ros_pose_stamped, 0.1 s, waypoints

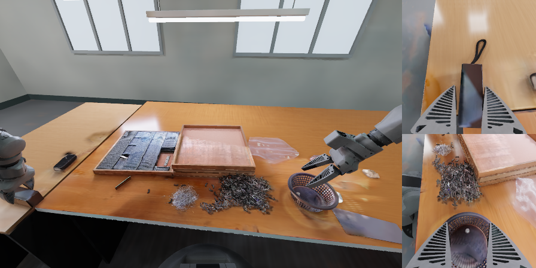R 341 -410 126, 16 48 -86, 95 -31 0, 86. L 320 780 51, 11 45 -88, 97 -24 0, 61. Base. Camera -117 25 630, 84 0 -54, 0 -100 0
right_pose: {position: {x: 0.3407, y: -0.4099, z: 0.1259}, orientation: {x: -0.780, y: -0.567, z: -0.215, w: 0.154}}
right_gripper: {position: 0.0857}
left_pose: {position: {x: 0.3199, y: 0.7805, z: 0.0510}, orientation: {x: -0.763, y: -0.599, z: -0.191, w: 0.148}}
left_gripper: {position: 0.0611}
base: {forward: 0.0000, left: 0.0000, turn_left: 0.000}

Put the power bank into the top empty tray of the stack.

right_pose: {position: {x: 0.3407, y: -0.4099, z: 0.1259}, orientation: {x: -0.783, y: -0.564, z: -0.213, w: 0.155}}
left_pose: {position: {x: 0.3203, y: 0.7832, z: 0.0523}, orientation: {x: -0.763, y: -0.599, z: -0.191, w: 0.148}}
left_gripper: {position: 0.0456}
